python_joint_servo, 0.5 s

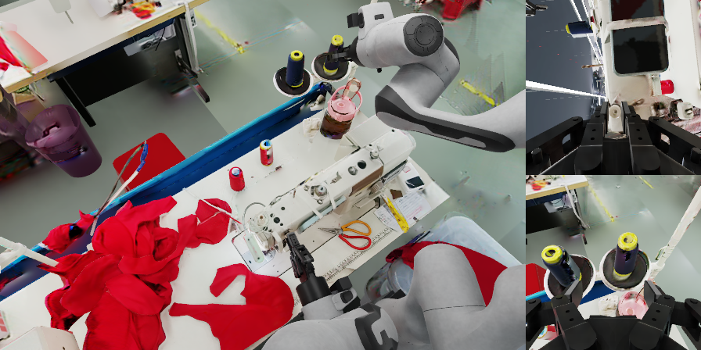R joints 57 -32 -73 -125 -62 150 -4, 599 -495 411, 65 -24 -72, -35 -94 0, 70. L joints -18 12 -55 -158 123 92 -111, 316 -121 205, 97 -26 -3, 0 10 -99, 15. Camera 143 91 1037, 40 -28 -88, -57 -82 0
right.servo_j([0.997, -0.564, -1.276, -2.187, -1.087, 2.617, -0.075])
right.gripper.move(0.070)
left.servo_j([-0.321, 0.212, -0.960, -2.752, 2.144, 1.599, -1.943])
left.gripper.move(0.015)

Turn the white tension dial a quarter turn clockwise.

left.servo_j([-0.323, 0.213, -0.960, -2.753, 2.143, 1.597, -1.936])
left.gripper.move(0.032)
